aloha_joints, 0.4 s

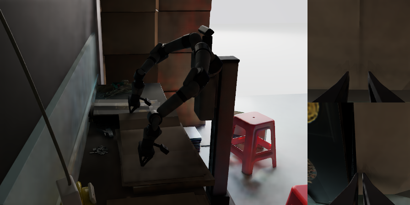R joints -63 38 -78 -98 -57 -30 -66, 438 -96 121, 28 -18 -94, -5 98 -20, 6. L joints -49 63 -67 -66 -99 -39 7, 403 470 74, 25 1 -97, -6 100 0, 25. Camera 485 1799 872, -10 -93 -34, -99 10 0
[-0.862, 1.107, -1.175, -1.155, -1.730, -0.675, 0.116, 0.28, -1.104, 0.657, -1.363, -1.710, -0.990, -0.519, -1.154, 0.06]

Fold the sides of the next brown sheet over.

[-0.835, 1.084, -1.162, -1.128, -1.747, -0.649, 0.128, 0.29, -1.104, 0.657, -1.363, -1.710, -0.990, -0.519, -1.154, 0.00]
